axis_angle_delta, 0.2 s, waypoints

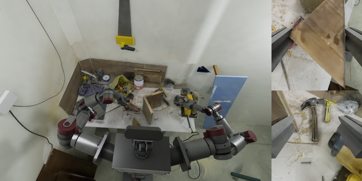R 501 -333 224, 62 44 -65, 57 -82 0, 59. L 383 107 278, 11 -39 -91, -96 -30 2, 67. Camera -183 17 1441, 53 4 -85, 6 -100 -1

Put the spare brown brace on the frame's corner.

right position: 0.1 -0.2 -0.2; rotation: -0.27 -0.03 -0.96 0.4; gripper: 6.0
left position: 2.2 -4.0 3.7; rotation: 0.00 -0.07 1.00 13.6; gripper: 5.3
